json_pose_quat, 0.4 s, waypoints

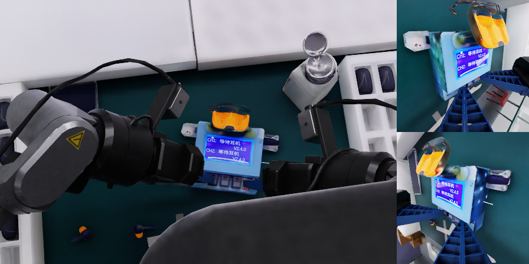R 217 -77 42, 22 64 -73, -9 -74 -67, 0. L 234 -12 47, -17 -64 -75, -19 -72 66, 0. Camera 136 16 864, 21 -3 -98, -14 -99 0
{"right": {"position": [0.217, -0.077, 0.042], "rotation": [0.354, -0.928, 0.080, -0.087], "gripper": 0.000}, "left": {"position": [0.234, -0.012, 0.047], "rotation": [0.352, 0.927, -0.121, -0.047], "gripper": 0.000}}

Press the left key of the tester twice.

{"right": {"rotation": [0.354, -0.928, 0.081, -0.086]}, "left": {"position": [0.234, -0.013, 0.040], "rotation": [0.354, 0.926, -0.121, -0.046]}}
